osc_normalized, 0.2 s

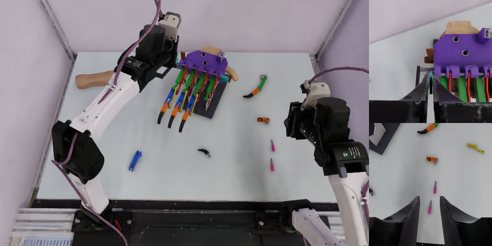R 242 -284 268, 83 7 -55, 9 -100 0, 28. L 481 72 303, 86 -35 -39, -37 -93 1, 4. Camera -174 18 958, 51 2 -86, 2 -100 -1

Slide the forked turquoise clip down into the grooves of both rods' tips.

[0.000, 0.000, 0.000, 0.000, 0.000, 0.000, 0.33, 0.003, -0.009, -0.017, 0.000, 0.000, 0.000, 1.00]
